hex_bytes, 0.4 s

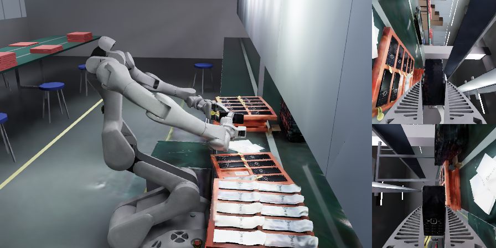R 236 608 1735, 27 2 96, 0 100 -1, 51. L 212 608 1776, 47 -1 -88, 1 -100 2, 53. Base. Camera 815, 0 34 94, 100 0 0

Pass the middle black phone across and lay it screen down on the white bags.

7EC8167FF7EC7F380D7508047FB7FF8068047FB9CD800800800
